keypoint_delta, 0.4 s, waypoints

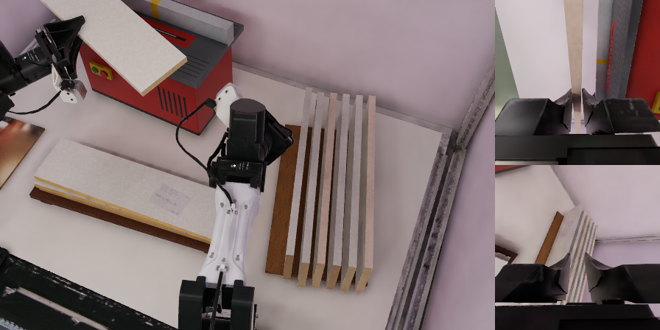R 61 842 667, 25 46 85, 68 -71 19, 26. L -340 752 873, 86 -13 49, 5 98 17, 15. Camera 1073, 0 82 58, 100 0 0

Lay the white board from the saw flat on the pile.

R515493510499518484503535480 L491443476496459496495490497
